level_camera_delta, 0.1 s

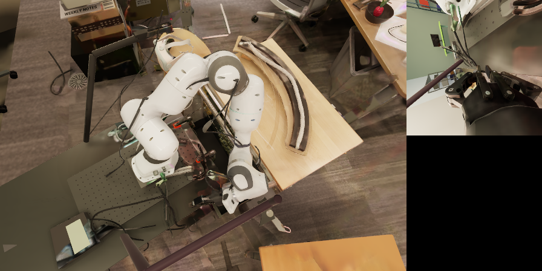R -49 1056 123, -87 45 -19, 44 89 8, 20. Camera 1685, 0 92 40, 100 0 0

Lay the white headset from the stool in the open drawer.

R493466607532481508501
